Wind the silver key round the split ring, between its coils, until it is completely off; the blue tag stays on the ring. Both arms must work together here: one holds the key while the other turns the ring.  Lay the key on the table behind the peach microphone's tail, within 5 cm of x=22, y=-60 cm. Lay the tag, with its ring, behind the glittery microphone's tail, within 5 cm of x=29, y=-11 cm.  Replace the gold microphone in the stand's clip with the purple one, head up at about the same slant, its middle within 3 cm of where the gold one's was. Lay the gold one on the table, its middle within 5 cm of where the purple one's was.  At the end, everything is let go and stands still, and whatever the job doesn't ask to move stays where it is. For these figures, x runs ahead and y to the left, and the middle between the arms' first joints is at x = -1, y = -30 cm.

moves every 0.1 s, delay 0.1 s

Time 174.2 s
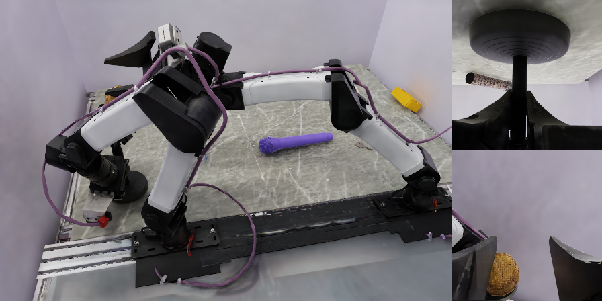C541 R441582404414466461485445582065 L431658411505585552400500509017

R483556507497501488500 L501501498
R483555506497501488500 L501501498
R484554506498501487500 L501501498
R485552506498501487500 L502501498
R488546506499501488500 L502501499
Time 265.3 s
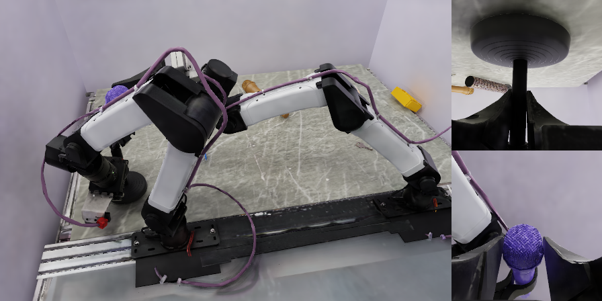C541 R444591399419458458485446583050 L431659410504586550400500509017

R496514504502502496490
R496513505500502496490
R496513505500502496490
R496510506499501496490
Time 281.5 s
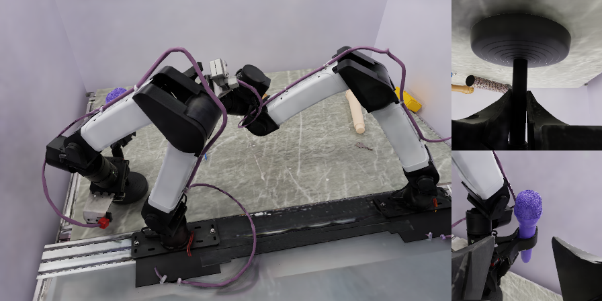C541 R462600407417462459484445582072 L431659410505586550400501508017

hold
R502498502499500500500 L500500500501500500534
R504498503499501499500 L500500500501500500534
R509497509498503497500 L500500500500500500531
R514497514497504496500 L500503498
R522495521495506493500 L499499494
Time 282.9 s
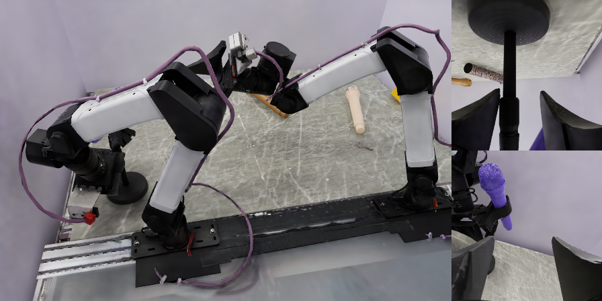C541 R477597425406474479492455589072 L427646404500586552400495508050

R531495520490507490500 L500481476486506518500
R524496513492505492500 L500491479487504513500
R520498508493503493500 L499494480487503510500
R516501504494501494500 L498496480488502508500
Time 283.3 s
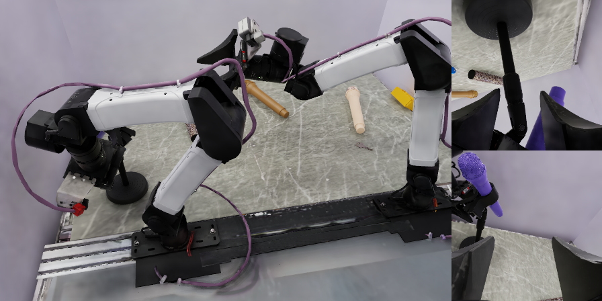C541 R484594432403480488497461592072 L427638400487587547404478514050

R515502503494501495500 L496494481488502509500
R516500502495501496500 L495493482489502509500
R515497500496500498500 L496497485490501507500
R513495498496500499500 L496499486491500505500
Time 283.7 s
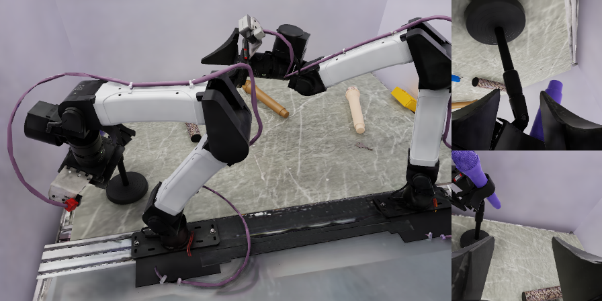C541 R486596435401485491497464593072 L427634397480589542407470519050

R512494497496500499500 L496500487492500505500
R512495496496499499500 L496498487492500505500
R512494496497499500500 L495497487492500506500
R512493497 L494497487492500506500
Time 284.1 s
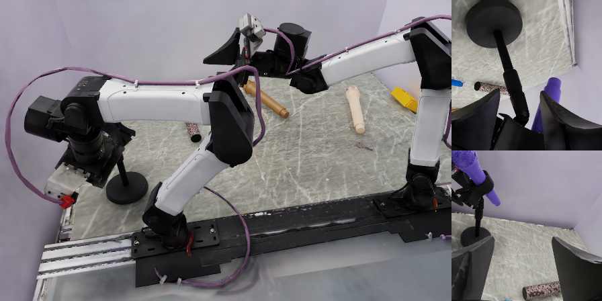C541 R487596436401487493497465594072 L426632396476589539408466521050

R511493496 L495500489493499504500
R510493495 L495503490494499502500
R510493493 L496504491494499501500
R510493493497498501500 L496504492495498501500
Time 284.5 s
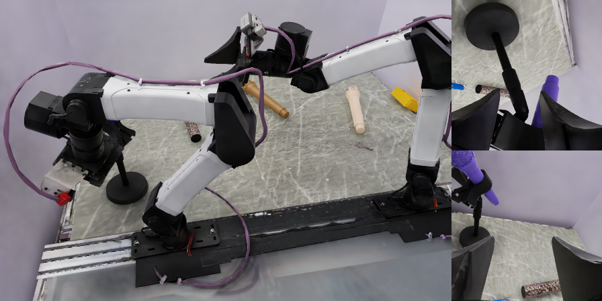C541 R487596437401487493498465594072 L426631395473589537410463523050

R510493493498498501500 L496504492495498501500
R508492494 L496504492495498501500
R505494496 L496504493496498501500
R502499497 L497503495497499500500
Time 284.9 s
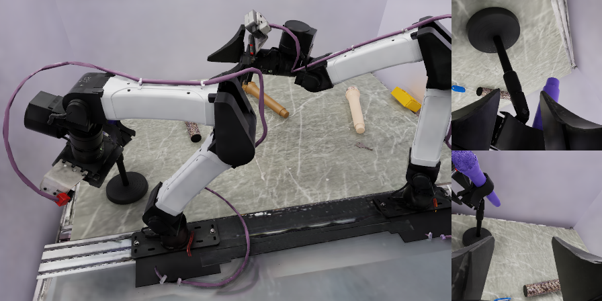C541 R489594436401486493498467594072 L426631394473590535410463524050

R500504498 L497502497
R499504498 L498501499
R499502499
R499501499
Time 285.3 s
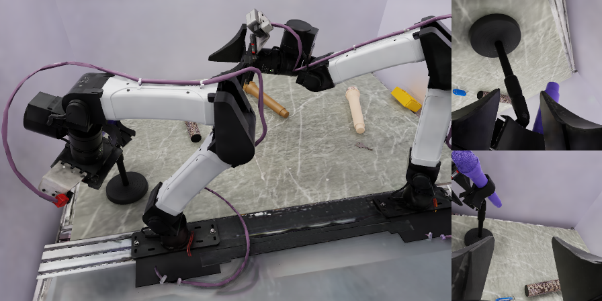C541 R490594435401486493498467595072 L425632392472591532410464524050

R499501500 L499499501
L499499501
hold
hold
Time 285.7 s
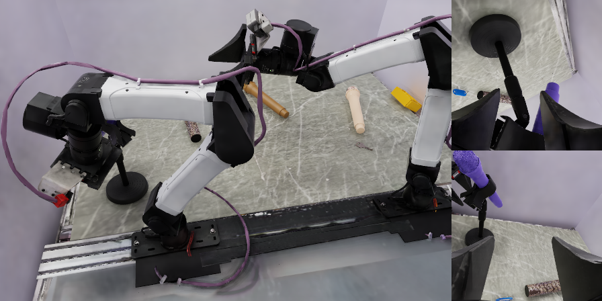C541 R490594435401486492497467594072 L425632392473591532410464524050

hold
hold
hold
hold
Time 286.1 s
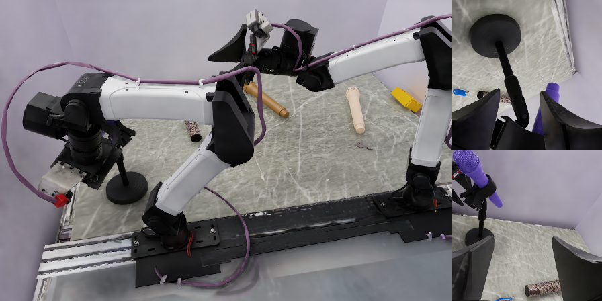C541 R490594435401486492497467594072 L425632392473591532410464524050

hold
hold
hold
hold
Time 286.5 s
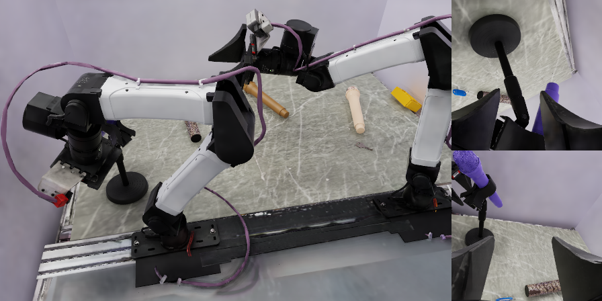C541 R490594435401486492497467594072 L425632392472591532410464524050

done
